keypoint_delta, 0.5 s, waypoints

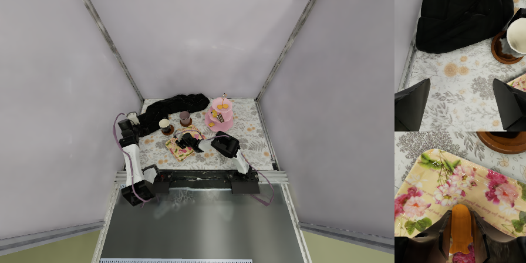R -169 939 428, -80 47 37, 42 -1 91, 26. L -393 737 432, -18 59 79, 97 0 22, 83. Camera 961, -1 87 49, 100 2 0

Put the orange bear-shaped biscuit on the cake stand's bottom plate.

R651428508504493526505493511 L500500500504500501496500499
